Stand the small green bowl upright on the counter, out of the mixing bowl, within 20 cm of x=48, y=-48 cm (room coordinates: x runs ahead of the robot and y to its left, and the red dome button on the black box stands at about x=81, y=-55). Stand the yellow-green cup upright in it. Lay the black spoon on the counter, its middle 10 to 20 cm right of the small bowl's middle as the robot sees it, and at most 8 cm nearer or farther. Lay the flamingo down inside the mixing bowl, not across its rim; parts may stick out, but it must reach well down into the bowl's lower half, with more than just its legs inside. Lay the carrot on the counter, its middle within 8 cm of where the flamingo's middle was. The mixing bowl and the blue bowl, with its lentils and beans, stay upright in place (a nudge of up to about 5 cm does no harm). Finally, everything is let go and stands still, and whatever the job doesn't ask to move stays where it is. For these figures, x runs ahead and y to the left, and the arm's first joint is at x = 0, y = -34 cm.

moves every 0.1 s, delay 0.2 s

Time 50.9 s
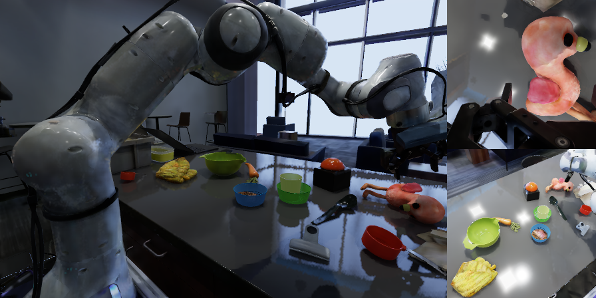C512 R638560398537592510409533526084e500478365

R498499499
R498499499
R498499499
R498499499
R498499499
R498499499
R498499499
R498499499
R498499499
R498500499
R498500499
R498501499
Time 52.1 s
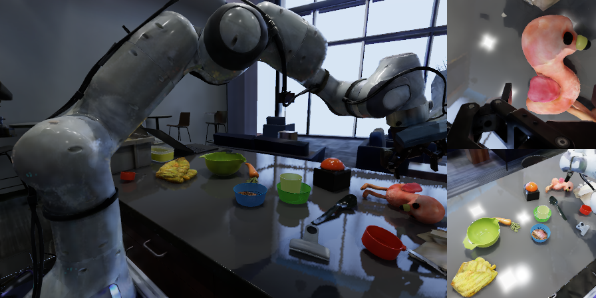C512 R638559398537592510409533526084e500478365

R498501499
R496507499499501503500
R495513498499503506500
R498516499499503506500
R504516501499502503500
R511518503
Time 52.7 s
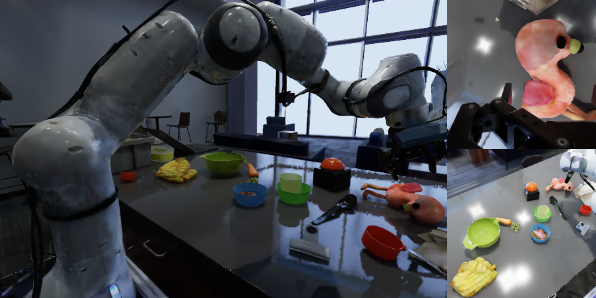C512 R636561397533594509408529527084e500478365

R515521505
R520529506
R524534507
R526537508
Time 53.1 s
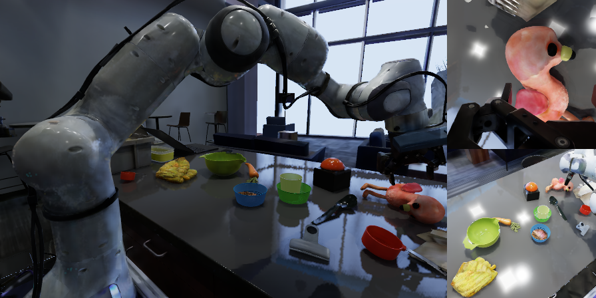C512 R634565397530595508408526528084e501480365

R528538508501500497500
R527532507501500497500
R526526506501500496500
R524521505502500496500
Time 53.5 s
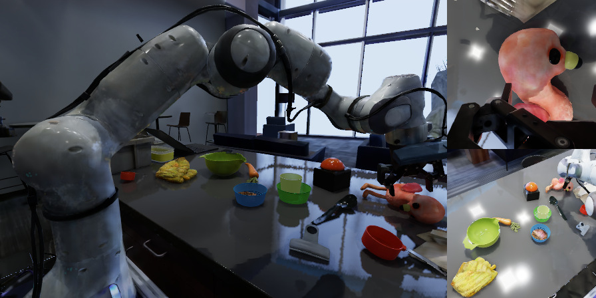C512 R636575398528596507407525528084e504487366

R523518504502500496500
R520513503502500497500
R517511503502500497500
R515509502502500497500
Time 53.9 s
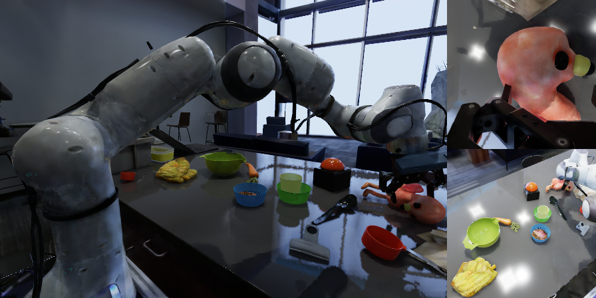C512 R639580399529595507408526527084e506493367

R513507502502500498500
R512506501502500498460
R512506501502500498460
R512505502502500498460
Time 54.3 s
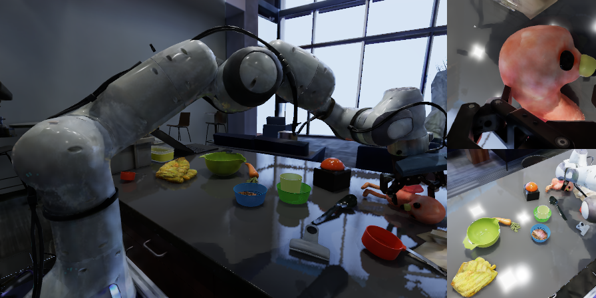C512 R640581399530595507408527527084e507495367

R508505503502500499460
R502508504502500500460
R499510503501500501460
R498510503501500501460
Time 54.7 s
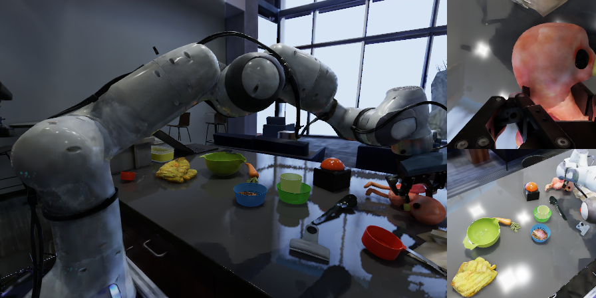C512 R644580399532594508409529528048e508497367

R497510503501500501460
R497510502501500501460
R497510502
R497510502
